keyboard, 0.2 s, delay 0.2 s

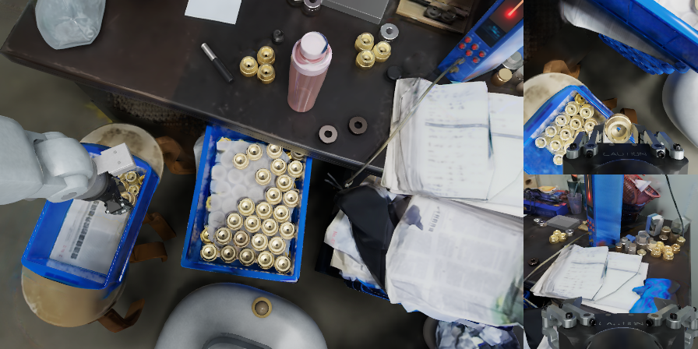R 526 536 -15, -2 59 81, 100 -2 4, 101. L -306 823 140, 0 100 0, 44 0 -90, 40. Camera 1062, 0 97 23, 100 0 0

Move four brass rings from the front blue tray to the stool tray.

L> a38 f40 s6 x8
